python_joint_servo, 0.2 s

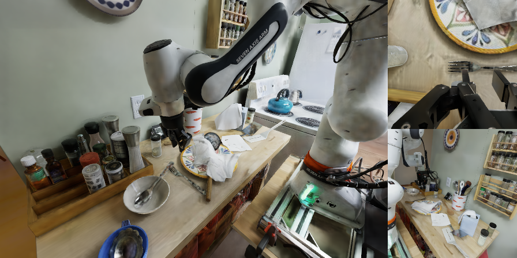R joints 13 9 34 -124 -24 124 -34, 399 340 145, 10 -25 -96, -99 -9 -8, 35. Camera 21 644 473, 62 -63 -46, -70 -72 4
arm.servo_j([0.226, 0.158, 0.589, -2.167, -0.423, 2.160, -0.586])
arm.gripper.move(0.035)

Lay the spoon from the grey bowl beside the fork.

arm.servo_j([0.344, 0.383, 0.610, -1.915, -0.494, 2.019, -0.593])
